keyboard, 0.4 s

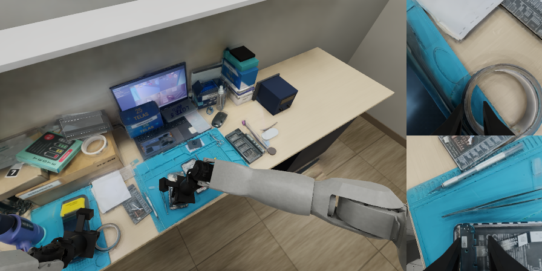R -112 782 261, -56 81 -18, -14 12 98, 27. L -380 769 131, 2 90 44, 99 4 -12, 21. Base. Camera 816, 0 81 59, 100 0 0

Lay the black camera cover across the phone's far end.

R> d11 r28 w44 i3 e11 j2 z5 L> d14 r26 w47 e6 z10
